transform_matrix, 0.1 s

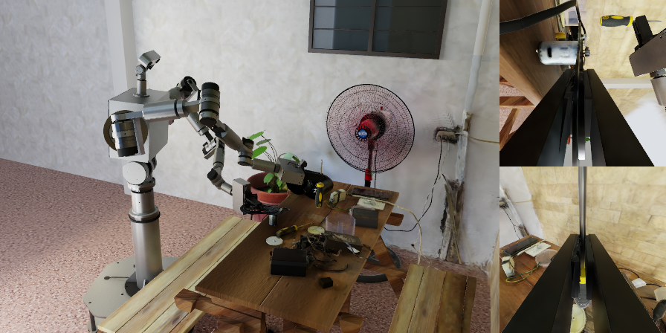R 705 -229 252, 95 20 -24, 20 -98 0, 4. L 459 -108 65, 67 -74 1, 0 1 100, 7. Camera 617 -1835 875, -10 93 -34, 99 11 0
right matrix: 0.239 0.202 0.950 0.705 0.048 -0.979 0.196 -0.229 0.970 -0.001 -0.244 0.252; gripper: 0.004
left matrix: 0.744 -0.003 0.668 0.459 0.668 0.006 -0.744 -0.108 -0.002 1.000 0.007 0.065; gripper: 0.007

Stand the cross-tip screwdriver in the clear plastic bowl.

right matrix: 0.239 0.200 0.950 0.741 0.051 -0.980 0.193 -0.221 0.970 0.002 -0.245 0.251; gripper: 0.000
left matrix: 0.739 -0.003 0.674 0.463 0.674 -0.001 -0.739 -0.104 0.002 1.000 0.001 0.064; gripper: 0.000
